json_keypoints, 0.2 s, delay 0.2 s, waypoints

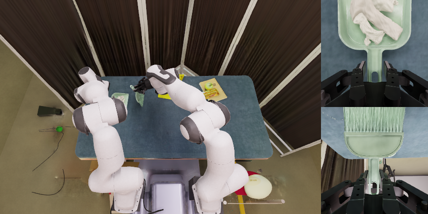R 603 228 213, 4 82 -57, -100 5 0, 20. L 584 471 89, -1 -13 -99, -100 2 1, 35. Camera -91 31 1247, 47 2 -88, 3 -100 -1
{"right": {"points": [598.1, 129.7, 281.4, 623.0, 227.5, 213.4, 582.9, 229.4, 213.2]}, "left": {"points": [585.9, 486.3, 207.9, 556.9, 471.2, 89.3, 611.7, 469.9, 88.7]}}

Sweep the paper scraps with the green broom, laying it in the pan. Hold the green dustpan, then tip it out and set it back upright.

{"right": {"points": [598.6, 129.5, 281.0, 612.9, 228.0, 213.3, 593.0, 228.9, 213.3]}, "left": {"points": [540.7, 524.0, 204.2, 529.8, 513.1, 84.8, 549.7, 512.1, 84.7]}}
